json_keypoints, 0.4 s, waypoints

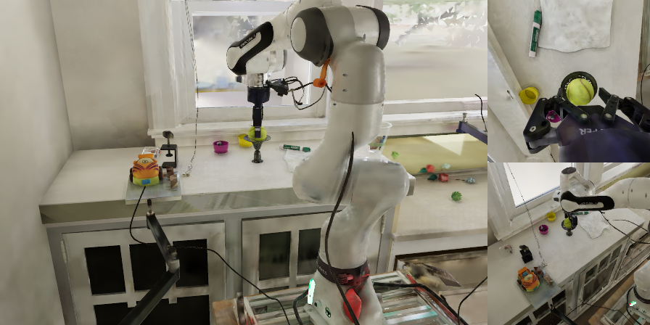R 544 60 102, 0 1 -100, -95 31 0, 88. Camera -773 439 523, 91 -23 -36, -24 -97 0
{"arm": {"points": [543.7, 59.4, 222.3, 594.7, 43.6, 102.2, 492.4, 76.5, 102.4]}}

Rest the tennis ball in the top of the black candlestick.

{"arm": {"points": [545.4, 58.9, 266.0, 596.4, 41.7, 146.0, 493.9, 75.2, 146.1]}}
